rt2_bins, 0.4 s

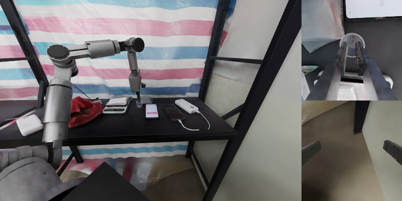R 471 -152 -375, 55 19 -82, 34 -94 1, 92. L 581 415 53, 14 0 -99, -83 -55 -11, 12. Base. Head 33 26. Camera 125 27 327, 76 50 -43, 55 -84 0

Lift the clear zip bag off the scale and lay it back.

0 128 128 128 128 128 128 0 124 135 144 129 128 129 112 128 128 128 128 128
